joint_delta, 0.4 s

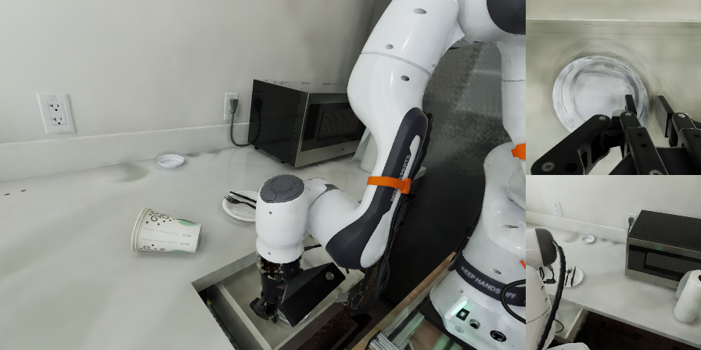R joints 39 25 14 -141 -32 155 79, 245 352 -126, 1 -17 -99, -5 98 -17, 25. Camera -14 658 396, 70 -57 -42, -59 -80 11

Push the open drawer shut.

R479445532480544469466505
